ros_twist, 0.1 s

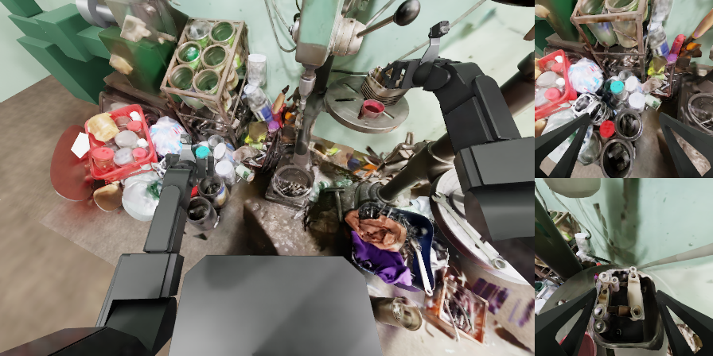R 781 -368 623, 90 17 -41, 19 -98 0, 85. L 599 282 413, 82 11 -56, 4 -99 -15, 99. Base. Camera 220 25 935, 50 0 -87, 1 -100 0

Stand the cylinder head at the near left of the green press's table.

right_twist: {linear: {x: 0.016, y: 0.004, z: -0.029}, angular: {x: 0.00, y: 0.03, z: -0.01}}
right_gripper: {position: 0.086}
left_twist: {linear: {x: 0.000, y: 0.000, z: 0.000}, angular: {x: 0.00, y: 0.00, z: 0.00}}
left_gripper: {position: 0.099}
cmd_vel: {linear: {x: 0.000, y: 0.000}, angular: {z: 0.00}}
